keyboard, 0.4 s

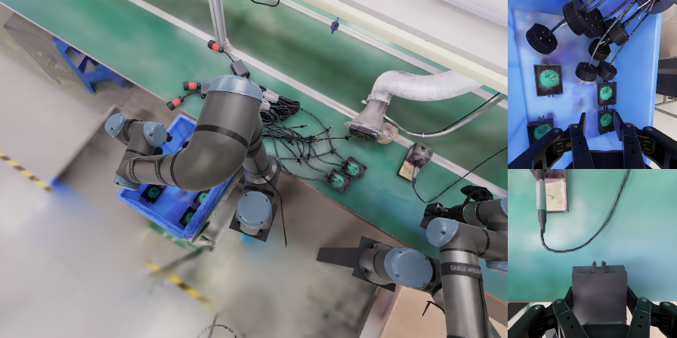R 661 937 98, -1 100 4, 84 3 -54, 73. L -346 1015 314, 32 93 -20, 79 -37 -48, 44. Camera 1239, 0 96 30, 100 0 0

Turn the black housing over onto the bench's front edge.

R> a1 r1 w1 x40
